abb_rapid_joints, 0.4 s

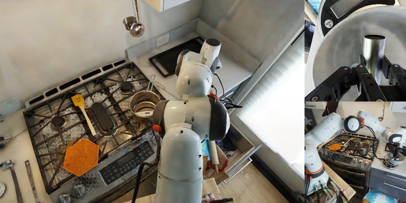R joints -17 55 -19 -68 19 125 9, 672 -396 79, 5 -5 -100, 74 67 0, 30. Camera 99 36 903, 53 -12 -84, -22 -97 0
MoveAbsJ [-17.5,55.5,-19.4,-67.8,19.3,125.2,8.8], vmax, fine, tool0;
g_MoveTo 29.9;

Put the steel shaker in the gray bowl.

MoveAbsJ [-18.1,56.5,-18.4,-66.9,20.5,125.8,8.9], vmax, fine, tool0;
g_MoveTo 0.0;
